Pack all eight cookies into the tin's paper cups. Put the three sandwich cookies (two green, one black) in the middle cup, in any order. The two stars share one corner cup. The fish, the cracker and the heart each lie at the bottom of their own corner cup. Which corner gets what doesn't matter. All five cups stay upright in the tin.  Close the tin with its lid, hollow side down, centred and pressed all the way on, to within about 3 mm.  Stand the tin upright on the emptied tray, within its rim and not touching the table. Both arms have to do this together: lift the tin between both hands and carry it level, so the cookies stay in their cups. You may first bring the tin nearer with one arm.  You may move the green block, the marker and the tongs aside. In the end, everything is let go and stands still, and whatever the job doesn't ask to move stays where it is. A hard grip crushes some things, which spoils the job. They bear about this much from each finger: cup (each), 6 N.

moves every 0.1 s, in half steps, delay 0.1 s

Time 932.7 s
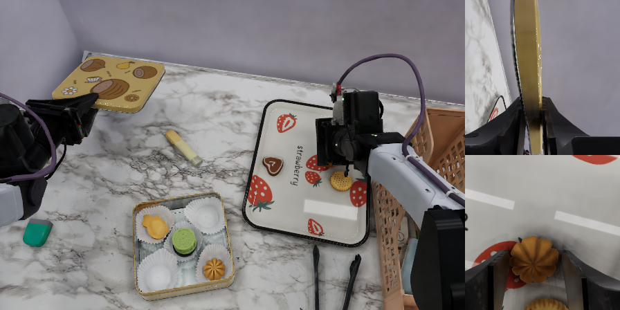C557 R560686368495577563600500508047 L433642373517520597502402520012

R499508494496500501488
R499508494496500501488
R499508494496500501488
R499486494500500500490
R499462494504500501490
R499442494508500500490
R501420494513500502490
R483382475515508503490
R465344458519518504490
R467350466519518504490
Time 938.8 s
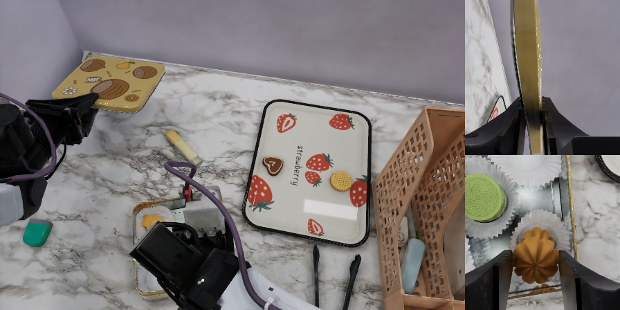C557 R492672304501575566600493506043 L433642373517520597502402520012

R498490500
R498490500
R498492500
hold
hold
hold
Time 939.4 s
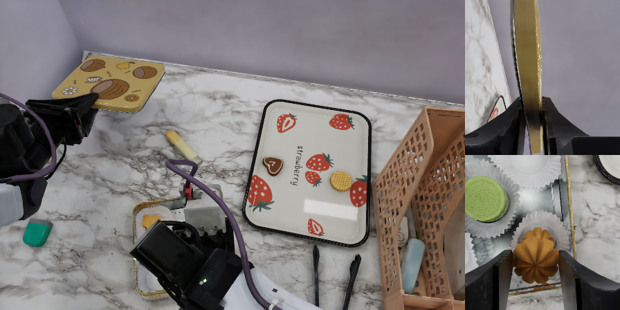C557 R492671304501575566600494506043 L433642373517520597502402520012

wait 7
R502516498497500496490
R504530497494500493490
R504540497494500491490
R504550497494500489490
R504552497492500489490
R504550497492500489490
R502538498494500491514
R502530500496500493507
R500524500497500495505
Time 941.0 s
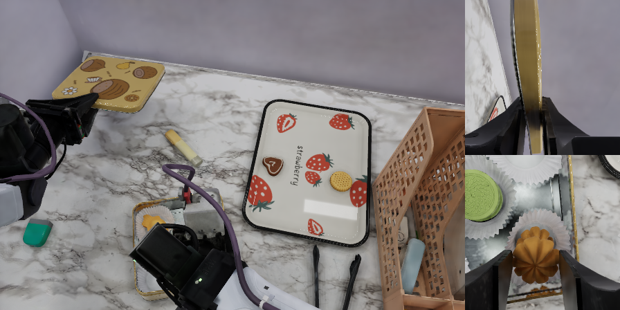C557 R493675304503576565599491506048 L433642373517520597502402520012

R500522500
R500524500
R500524500
R500520500
R500480500503500504508
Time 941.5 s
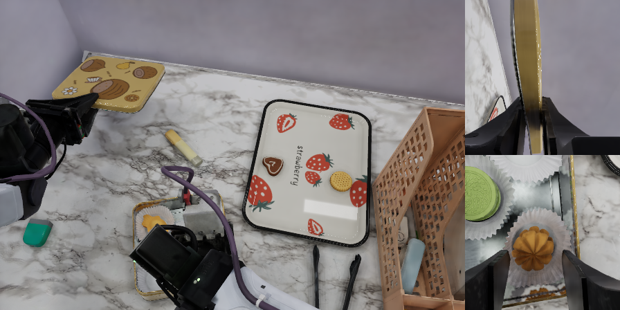C557 R493677303504577564599489507050 L433642373517520597502402520012

R500438500509500513508
R513408522514506520506
R525382544519512525500
R540400567513508522500
R552434585505500515500
